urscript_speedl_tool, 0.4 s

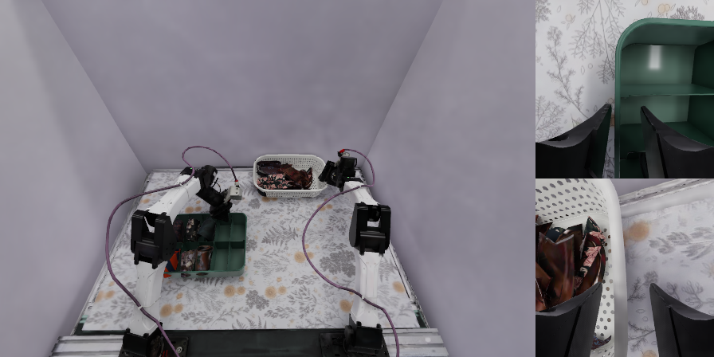R 284 794 717, -14 55 82, 93 35 -7, 48. L -161 777 489, 63 77 -9, 4 -14 -99, 31. Camera 854, 0 74 67, 100 0 0

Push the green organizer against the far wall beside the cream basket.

speedl(in_tool([0.056, -0.008, -0.114, -0.06, -0.03, -0.08]), a=5) # right
rq_move(118) # right
speedl(in_tool([0.096, 0.020, -0.115, 0.33, 0.01, 0.04]), a=5) # left
rq_move(169) # left
